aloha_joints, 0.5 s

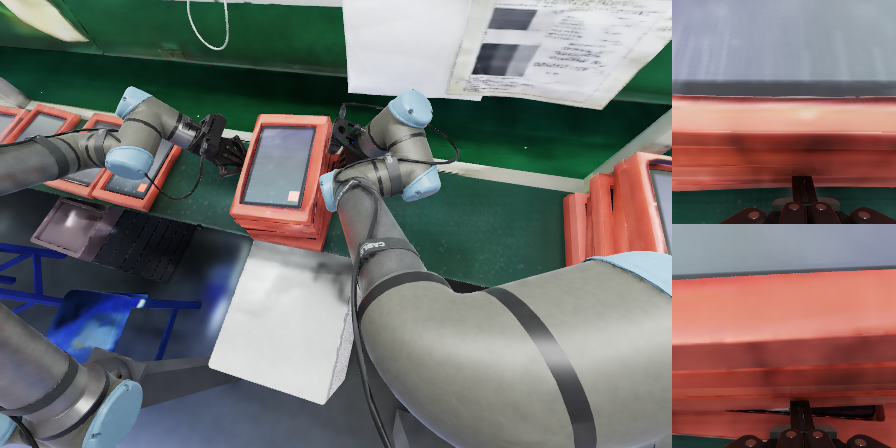R joints -61 -133 -83 -39 123 -62, 661 -15 65, -6 61 -79, 100 9 0, 0. L joints -80 -119 -102 -50 54 94, 637 215 68, 7 -61 -79, -99 -11 -1, 0. Camera 274 -212 739, 34 21 -92, 25 -96 -12
[-1.397, -2.082, -1.788, -0.868, 0.934, 1.637, 0.00, -1.060, -2.321, -1.448, -0.673, 2.151, -1.082, 0.00]

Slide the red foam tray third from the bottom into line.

[-1.379, -2.072, -1.823, -0.860, 0.931, 1.661, 0.00, -1.068, -2.305, -1.491, -0.649, 2.157, -1.093, 0.00]
